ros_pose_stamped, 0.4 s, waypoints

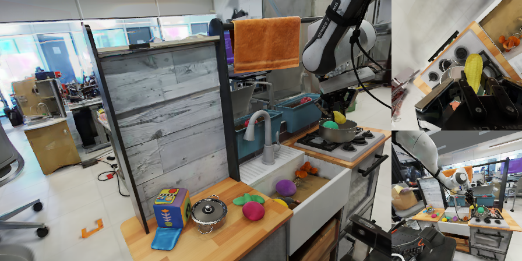R 645 -339 258, -7 -28 -96, 61 74 -26, 31. Camera 245 434 538, 85 -41 -33, -48 -86 -14
pose: {position: {x: 0.6447, y: -0.3387, z: 0.2585}, orientation: {x: 0.327, y: 0.934, z: -0.145, w: 0.013}}
gripper: {position: 0.0313}

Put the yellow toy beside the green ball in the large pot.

pose: {position: {x: 0.6631, y: -0.4201, z: 0.2505}, orientation: {x: 0.364, y: 0.922, z: -0.119, w: 0.053}}
gripper: {position: 0.0000}
